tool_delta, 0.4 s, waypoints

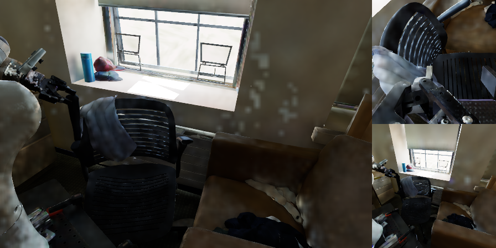R -449 337 808, 81 53 26, 17 21 -96, 66. Camera 807, 3 47 88, 100 -7 0

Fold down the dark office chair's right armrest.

R452385482486507481501
